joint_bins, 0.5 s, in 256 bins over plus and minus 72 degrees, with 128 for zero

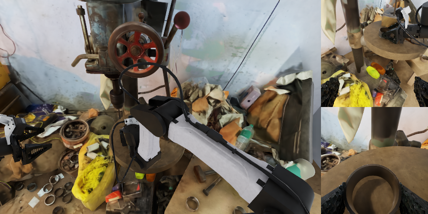R joints 37 180 92 70 26 8, 495 41 27, 95 16 -28, 17 -98 1, 61. L joints 40 149 75 -29 71 103, 360 334 132, 54 -78 -31, -82 -58 2, 94. Camera -80 -4 623, 77 -12 -63, -11 -99 6

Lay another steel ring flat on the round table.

128 128 128 128 128 128 249 128 128 128 129 128 128 255
